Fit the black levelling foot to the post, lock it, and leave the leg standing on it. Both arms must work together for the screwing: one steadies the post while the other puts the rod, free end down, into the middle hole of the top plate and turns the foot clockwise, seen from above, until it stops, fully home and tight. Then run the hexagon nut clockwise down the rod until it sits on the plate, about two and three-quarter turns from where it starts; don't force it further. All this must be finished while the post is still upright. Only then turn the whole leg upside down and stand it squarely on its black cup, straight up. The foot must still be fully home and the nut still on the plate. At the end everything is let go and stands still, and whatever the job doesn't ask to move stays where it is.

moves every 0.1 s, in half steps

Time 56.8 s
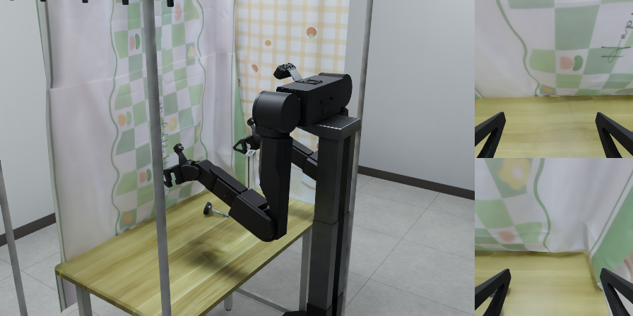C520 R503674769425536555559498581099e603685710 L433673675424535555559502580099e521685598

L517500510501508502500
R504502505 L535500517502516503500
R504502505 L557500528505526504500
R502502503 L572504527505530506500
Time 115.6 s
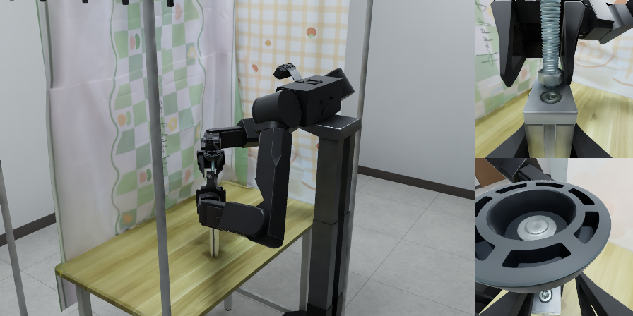C520 R475666657502540408400501498043e530644747 L477679661503500600600500497030e513658551

R508498494497490500500
R510494493498488501500
R507492493498488501500
R503494493500492503500
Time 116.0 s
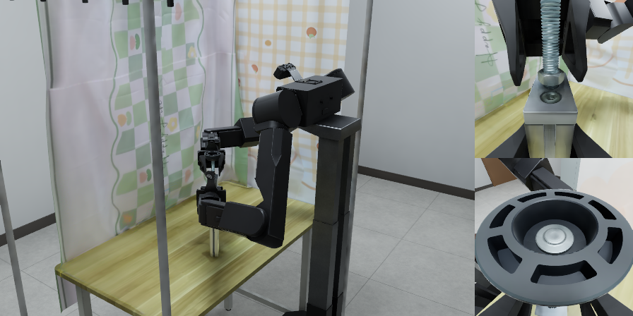C520 R477665656510539408401500490043e528643746 L477679661503500600600500497030e513658551

hold
Re497492502
Re497492502
R501506504
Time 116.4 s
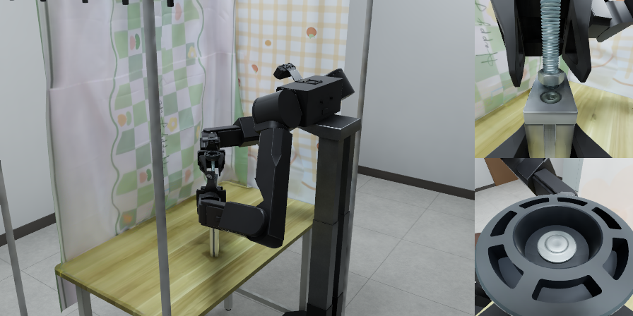C520 R478665655511538408401500488043e527642746 L477679661503500600600500497030e513658551

hold
hold
hold
hold
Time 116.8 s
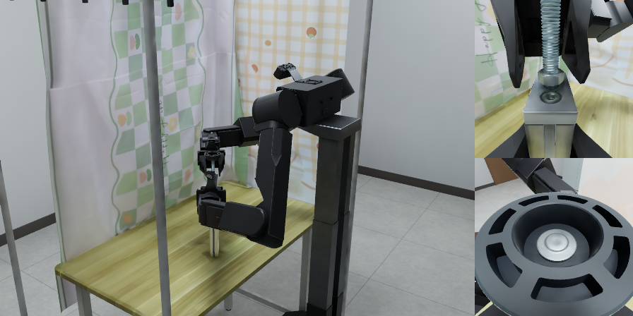C520 R478665656511539408401500488043e528642746 L477679661503500600600500497030e513658551

R511492495497506502469
R522486486496514505469
R529484486495524504481
R526486481493532500493
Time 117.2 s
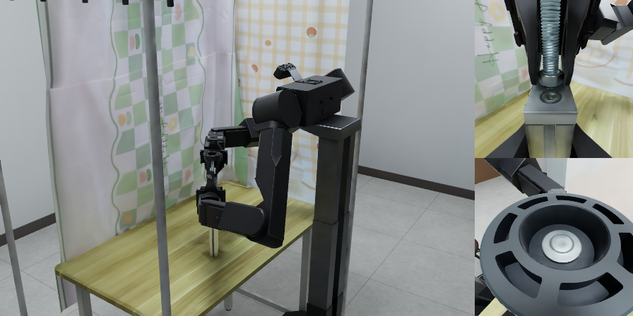C520 R477665656494541409400498506020e534646749 L477679661503500600600500497030e513658551

R524484482489532498493
R523486484490532500493
R517488485491534501490
R518486484491534501490
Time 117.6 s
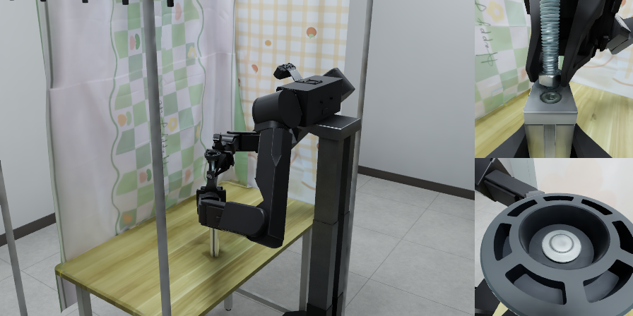C520 R477665656468540414406499534020e546656750 L477679661503500600600500497030e513658551

R515488484492536499490
R514490485492536499490
R514490485492536499490
R511492485492536499490
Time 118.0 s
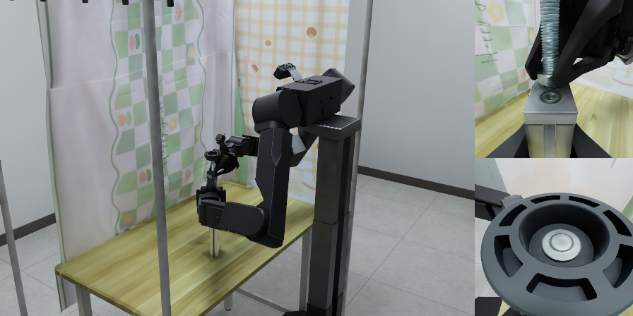C520 R476665656447539425418500557020e555665746 L477679661503500600600500497030e513658551

R508492484492534499490
R507496485493536497490
R505498486493536497490e538554423
R504500485493536497490e536552417
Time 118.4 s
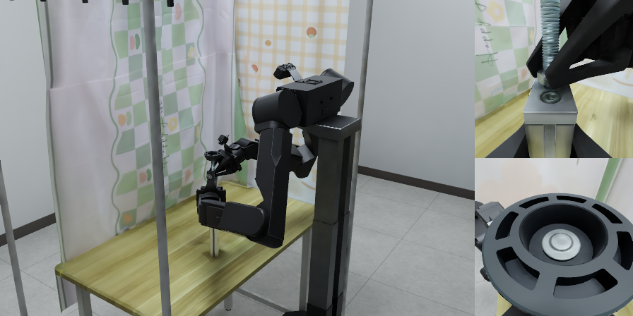C520 R475665657426539445440499580020e563675733 L477679661503500600600500497030e513658551

R504502485492538496490
R501504484493538497490
R499508488495538496490
R499514491496538495490
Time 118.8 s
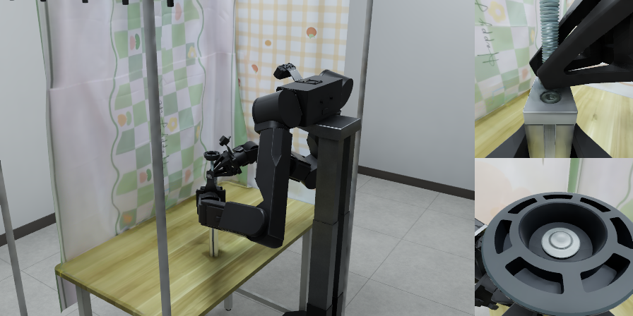C520 R474665658413539469466500594020e568682718 L477679661502500600600500498030e513658551

R499514491496538495490
R497516490498538494490
R497510492498534497526
R498502497498530501525
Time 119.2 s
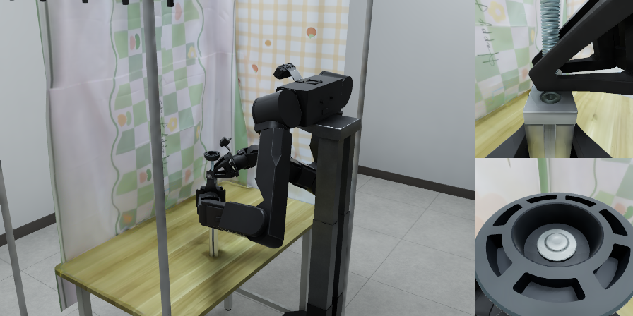C520 R474665659408538494494499600033e570685704 L477679661503500600600500497030e513658551

R498494501502506503519e488496504
R504492495501482502500e480492551
R500490503505466504500
R499488508502462503500
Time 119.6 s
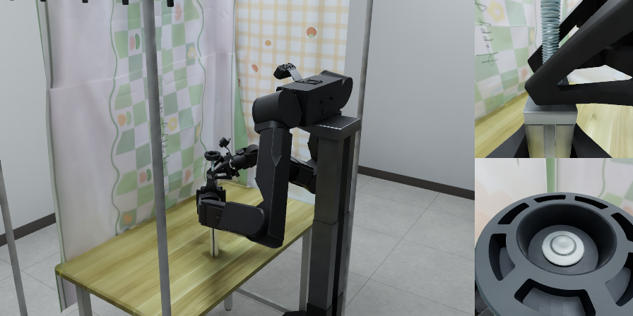C520 R474665657410539482480499598043e567683711 L477679661503500600600500497030e513658551

R497492510501462502500
R495496511503464500500
R492498516503466500500
R492502513502464499500
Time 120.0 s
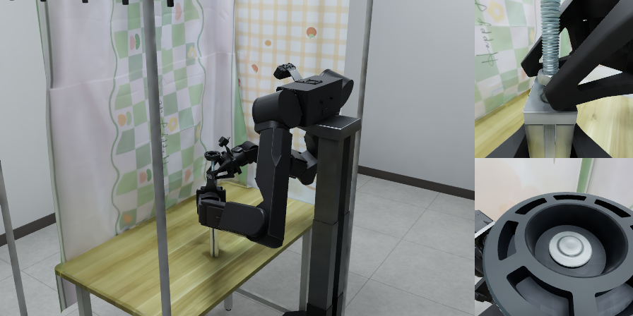C520 R474665656418539459455499589043e564679725 L477679661503500600600500497030e513658551

R490506517504464499500
R487510519503466498500
R485512521502466496500
R486512518502466496500
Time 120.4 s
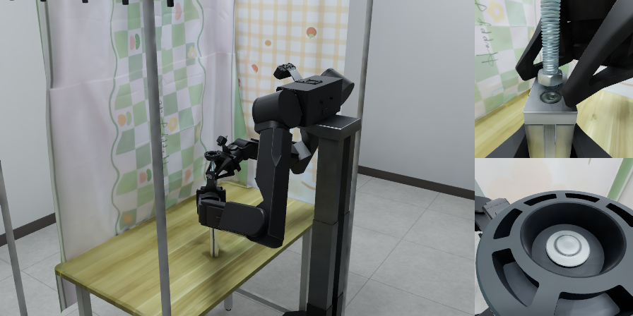C520 R475666655436540434428499570043e558670740 L477679661503500600600500497030e513658551

R484510522503468498500
R484510519502466496500
R486512518502466496500
R485512516502466496500
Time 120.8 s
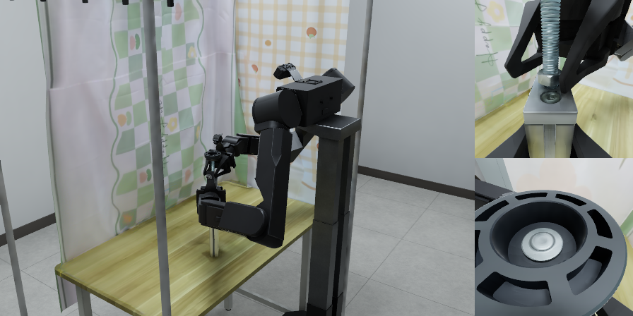C520 R474665657456539419412499548043e550660748 L477679661503500600600500497030e513658551

R489514513501466494500
R489514508501466494500
R487512507501464494500
R488510504501464494500
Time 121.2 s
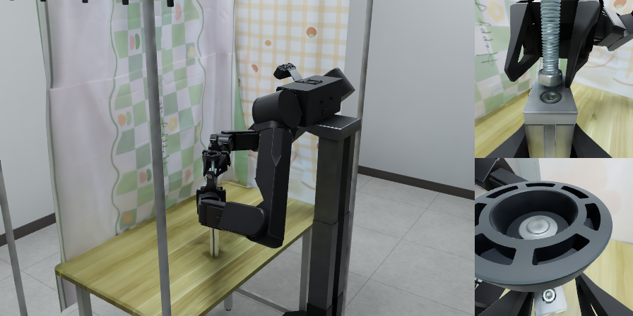C520 R475666658481539410402500521043e540650751 L477679661503500600600500497030e513658551

R490508503501464494500
R494506499501464494500
R496504498500476497500e458476476
R499502496500486497500e478492484
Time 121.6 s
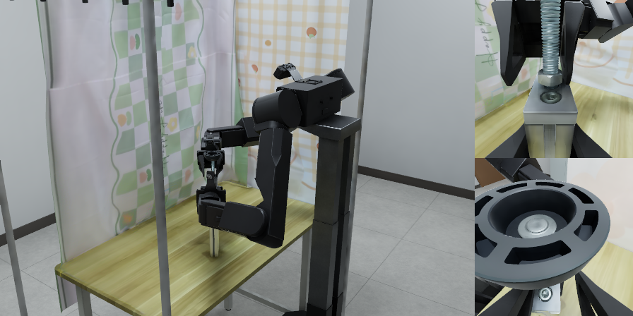C520 R475666658502540408400501498043e530643748 L477679661503500600600500497030e513658551

R507496493497488500500
R509496491498488501500
R507494490498488501500
R504492492498492501500
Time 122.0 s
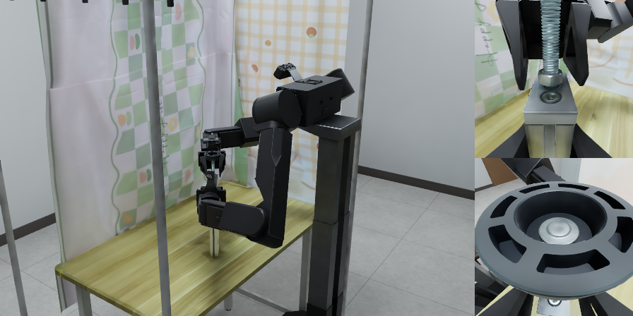C520 R478666656510539408401501490043e528642747 L477679661503500600600500497030e513658551

R496494495
R496496498e493488500
R496496498e494488502
hold
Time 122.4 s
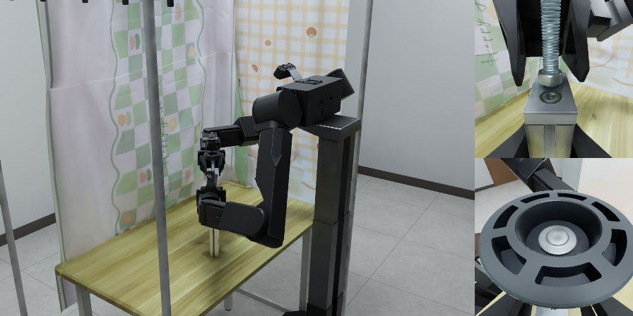C520 R478665656510538408401500489043e527641746 L477679661503500600600500497030e513658551

hold
hold
hold
hold
hold
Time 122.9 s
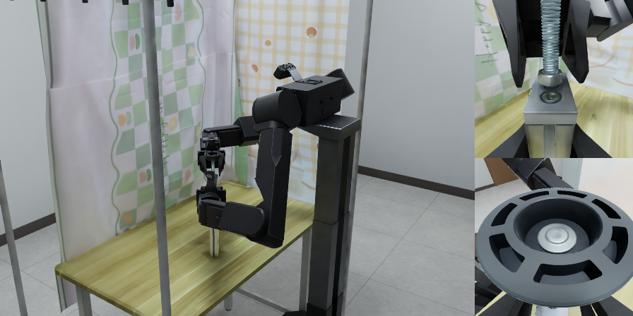C520 R478665656511538408401500489043e527641747 L477679661503500600600500497030e513658551

hold
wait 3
R511494492500506503469
R522486486498514504469
R534482485494522505481
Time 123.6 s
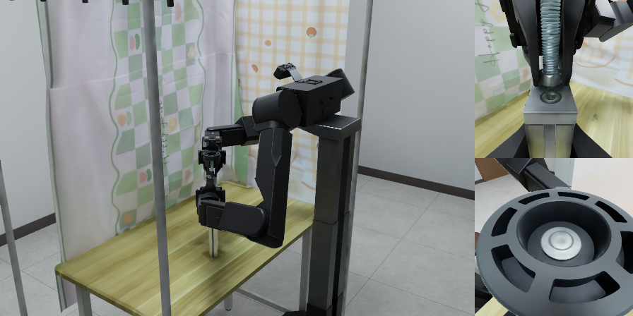C520 R477665656501542409400498498018e530642749 L476679661502500600600500498030e513658551

R528482484488532501495 L504500499
R527484483490534500495 L504500499
R524484485490534500495
R521484485491534501505
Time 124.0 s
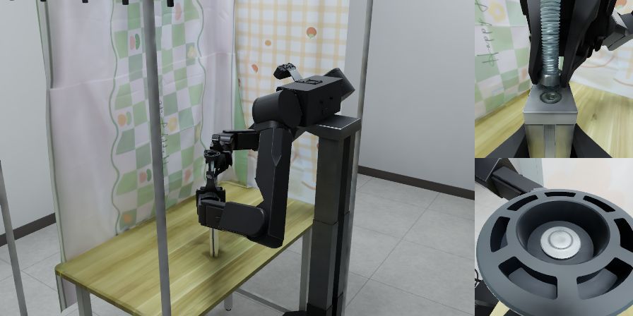C520 R477665656478541411403499524018e541651752 L477679661503500600600500497030e513658551

R521484485490534500500
R518484484490534500500
R517484485491534501500
R515488487491536501500
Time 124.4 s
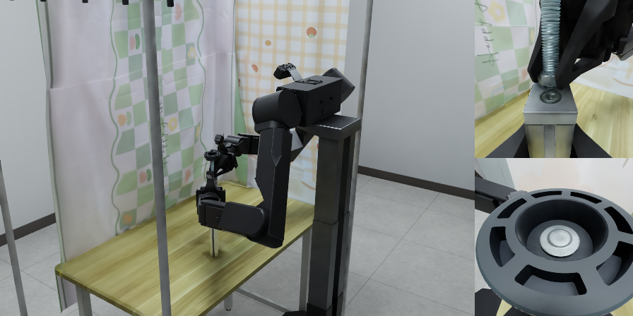C520 R476665656454540421414499550018e551661749 L477679661503500600600500497030e513658551

R512488486490536500500e554566446
R511492487492536499500
R508492487490538497500
R508496487492538499500
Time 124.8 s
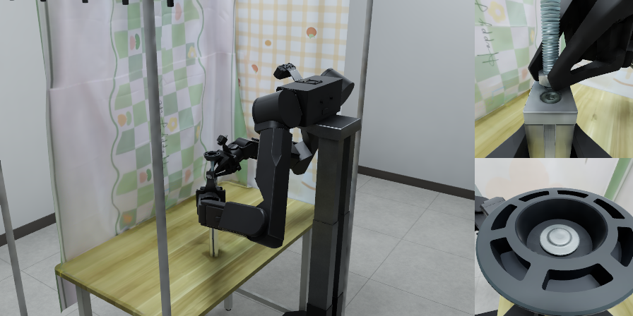C520 R475665657430540440435499576018e561673737 L477679661503500600600500497030e513658551

R507498485492536499500
R505500486493536497500
R501500492495538496500
R501504492495538496500
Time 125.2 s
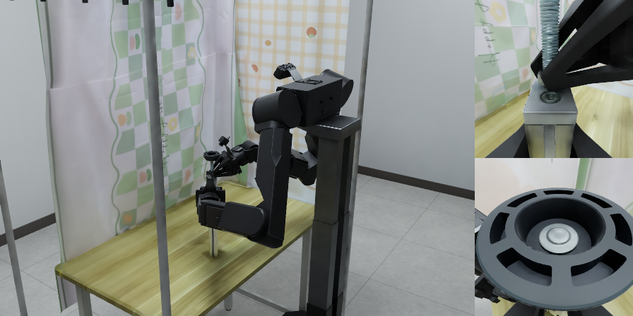C520 R474666657416539463459500591018e566680723 L476679661502500600600500498030e513658551

R500510493495540496500
R498510494496540495500
R498512494496538495500
R498506497499534498526 L504500502
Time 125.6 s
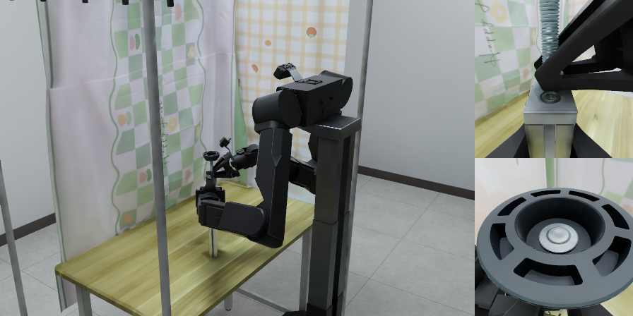C520 R474665658409539485484500599019e568684709 L476679661502500600600500498030e513658551

R498498501500530500526 L506500501
R502494503500506503518
R509498499498482501500e495494548
R509502509502470499500e487486588
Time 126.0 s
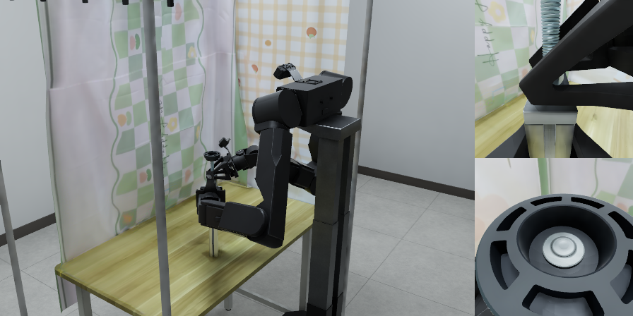C520 R473665657409539489488500599043e568684707 L477679661503500600600500497030e513658551

R501490514505464504500
R500494510504462502500
R502502513502462499500
R497504520502464499500
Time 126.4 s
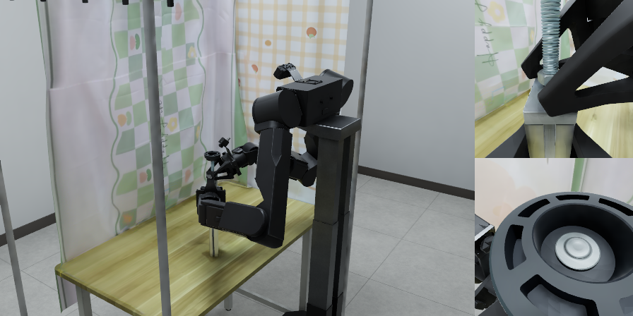C520 R474666655415539465461499592043e564680722 L477679661503500600600500497030e513658551

R493502525503466500500
R492506520503466498500
R492512523504466495500
R488514524502468496500
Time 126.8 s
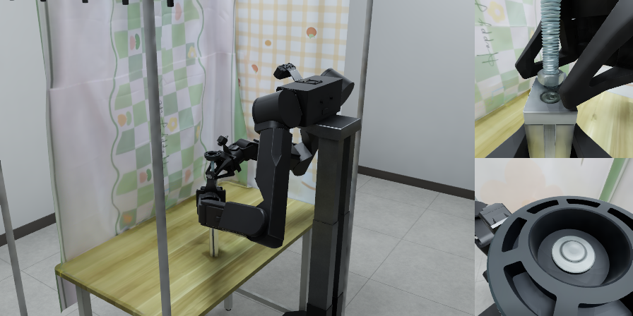C520 R475665655429539441436499577043e559672737 L477679661503500600600500497030e513658551

R487512527503468498500
R488514524504468495500
R486512525504468495500
R488512521501466494500
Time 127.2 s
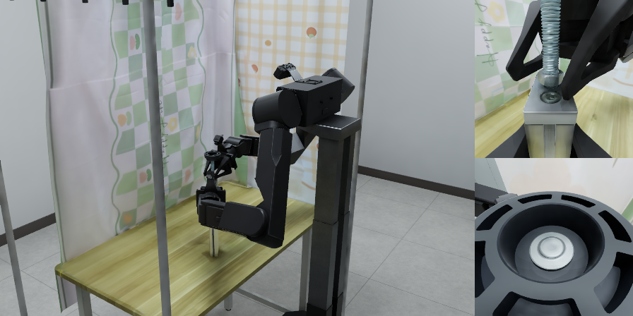C520 R474665656451540422415499553043e551662747 L477679661503500600600500497030e513658551

R488512521501466494500
R490516520501466494500e460456519
R491516514501466494500e457458509
R489512508500468493500
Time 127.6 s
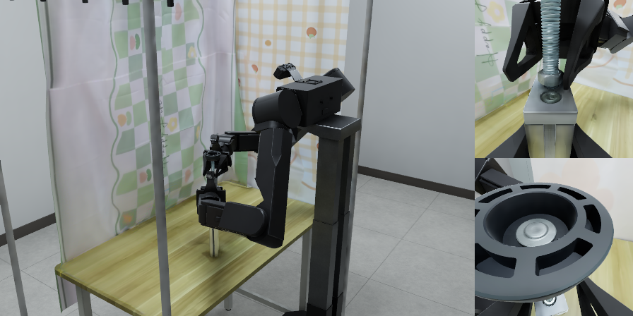C520 R474666657475539412404500528043e542652751 L477679661503500600600500497030e513658551

R489510508501466494500
R493508507499466496500
R496506505499466496500
R500504503499476496500
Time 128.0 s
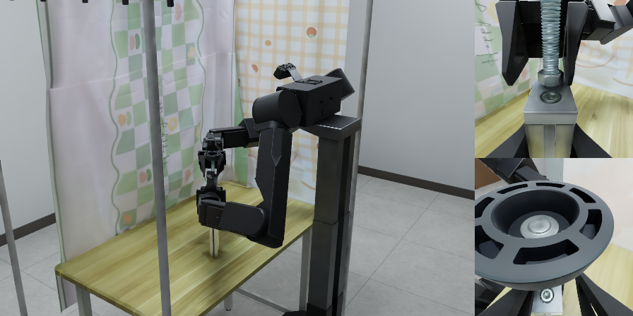C520 R475666657499539408400500501043e531644749 L477679661503500600600500497030e513658551

R500502500500486497500
R509500499499488498500
R513496493498488501500
R511494492498488501500
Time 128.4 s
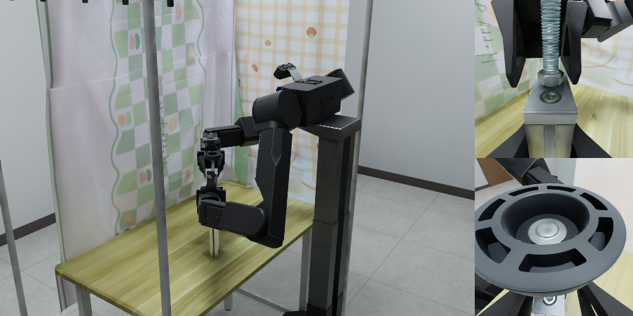C520 R476666657507539408400501493043e528641747 L477679661503500600600500497030e513658551

R508496494498490501500
hold
hold
hold
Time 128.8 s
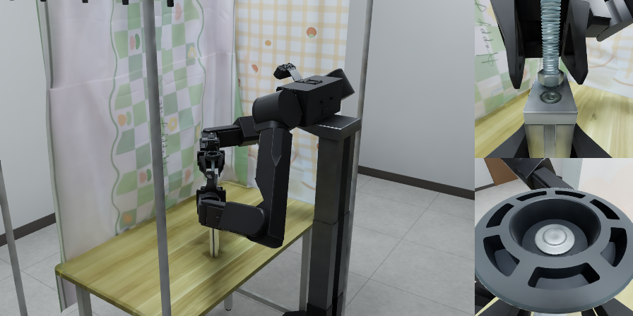C520 R477665656511538408401500489043e527641746 L477679661503500600600500497030e513658551

hold
hold
R511492495500508503469
R521484488498514504469
R534480485492522503481
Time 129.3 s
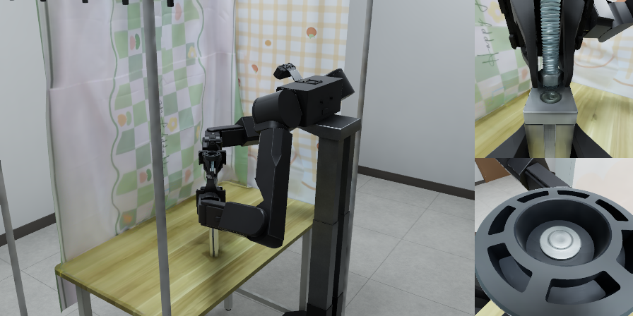C520 R477666656502542409400499498020e530643749 L477679661503499600600500497030e513658551

R525484484491532501493
R524482482488536501493
R521482485490534500493
R521482485491534501490
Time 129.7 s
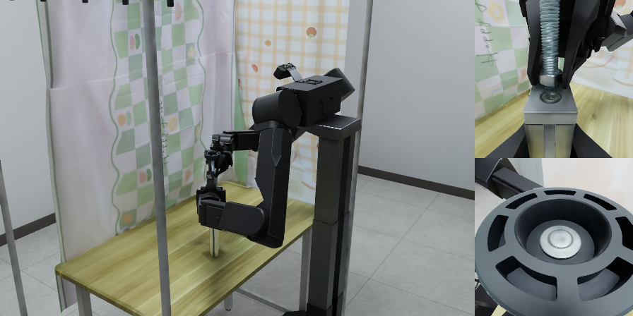C520 R477666656475540412404500527020e542652751 L477679661503500600600500497030e513658551

R518482484492534503490
R517482485491534501490
R515484484491534501490
R514486485491536501490
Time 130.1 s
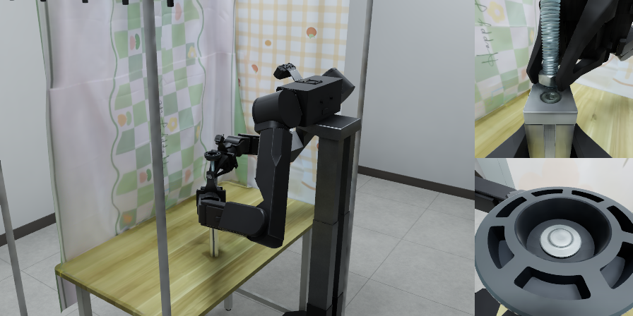C520 R476666656451540423416499554020e553662747 L477679661503499600600500497030e513658551

R512488486490536500490
R509490486492536499490
R507492485493536497490e543560429
R505494486493538497490e540558422
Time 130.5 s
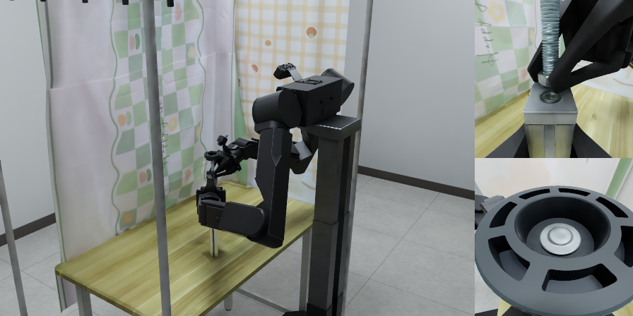C520 R475666657431540440434500575020e561672738 L477679661503500600600500497030e513658551

R505496486492538499490
R505498486493536500490
R502500489494538499490
R500504490495538496490
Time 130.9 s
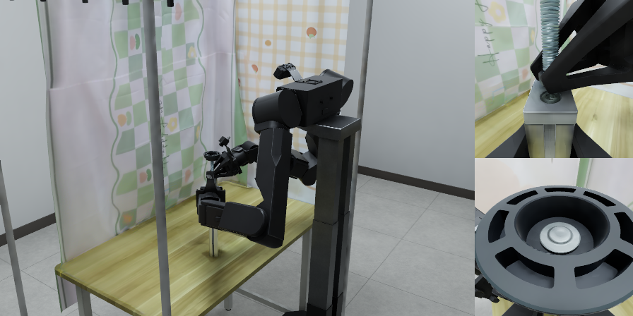C520 R475666657416540462459500591020e566680723 L477679661502500600600500498030e513658551

R499508488496538495490
R500508490498538497490
R499510491498538497490
R496504495497534500525
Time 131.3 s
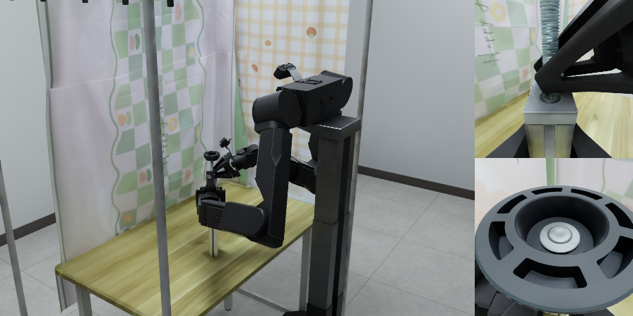C520 R474666658409540485484500599020e569684709 L477679661502500600600500498030e513658551

R498496497498530501525
R500490500500506503519
R506494498498484501500e490494544
R505496511504470502500e485486588
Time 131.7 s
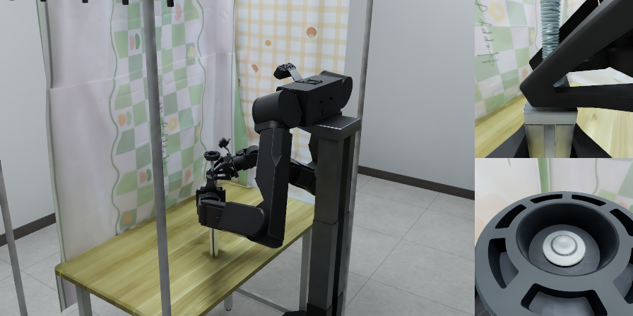C520 R473666657409539488487500599043e568684706 L477679661503500600600500497030e513658551

R499488513506462505500
R500492510502462503500
R500500510503464500500
R496500518504466499500
